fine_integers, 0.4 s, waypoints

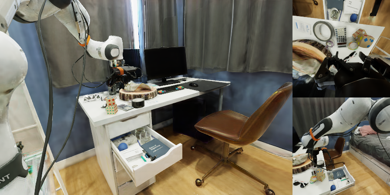R 546 508 139, 0 19 -98, -100 0 0, 78. Camera 126 -392 357, 57 77 -28, 79 -61 -7
54589,50776,13859,-21196,21178,2005,7786

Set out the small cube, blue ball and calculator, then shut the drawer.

56748,51947,9410,-22860,21575,-148,7715
